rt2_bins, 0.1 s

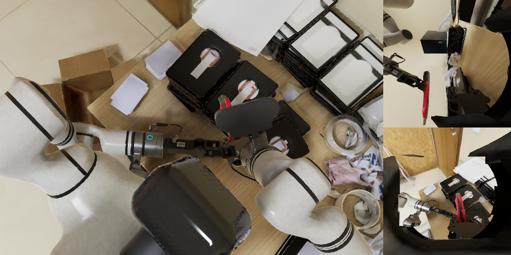R 267 70 199, 22 42 -88, 89 -46 0, 34. L 262 95 68, 68 -72 -11, -7 8 -99, 53. Camera 40 -37 1011, 21 22 -95, 73 -69 0

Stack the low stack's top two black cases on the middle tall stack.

0 132 136 127 128 128 124 255 128 128 128 128 128 128 32
